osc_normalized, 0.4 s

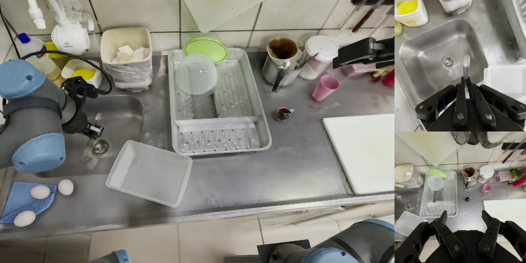R 376 -370 560, 52 0 -86, -3 -100 -2, 88. L 426 249 255, 17 -7 -98, -38 -93 0, 9. Camera 72 0 871, 48 -10 -87, -10 -99 6

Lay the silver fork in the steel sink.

[0.000, 0.000, 0.000, 0.000, 0.000, 0.000, -1.00, 0.245, 0.448, -0.400, 0.080, 0.183, 0.000, 1.00]
